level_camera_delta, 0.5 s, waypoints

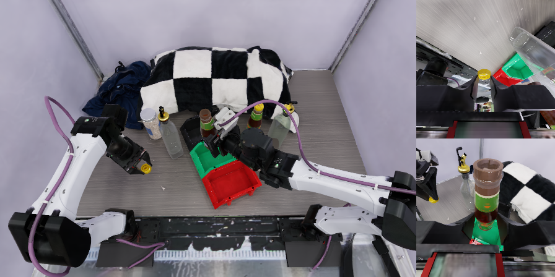R -6 620 371, -69 19 70, 69 -11 72, 52. L -227 697 291, 11 99 10, 61 -15 78, 31. Camera 854, -2 87 49, 100 3 0

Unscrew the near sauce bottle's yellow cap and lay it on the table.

R498546507488498506477 L487631503491517514485
